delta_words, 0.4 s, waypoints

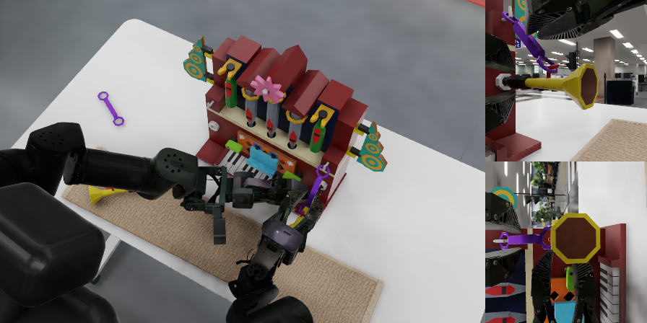R 143 1036 498, 49 25 83, -86 -3 52, 21. L 141 1103 537, 100 3 -4, -3 100 -1, 26. Camera 1204, 0 87 49, 100 0 0

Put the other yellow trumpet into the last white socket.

R left 70 up 4 near 17 tipaway 4 ccw 14 tipleft 15 open 1 L left 60 up 9 away 4 tipaway 5 cw 3 tipleft 4 open 1
